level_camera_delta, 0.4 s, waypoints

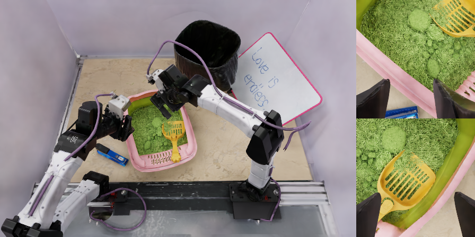R -29 748 464, -39 83 40, 66 -6 75, 78. L -195 747 377, 48 61 63, 82 -6 -57, 51. Camera 946, 0 88 48, 100 0 0

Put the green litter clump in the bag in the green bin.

R447557510493469492499 L519506495506529505499
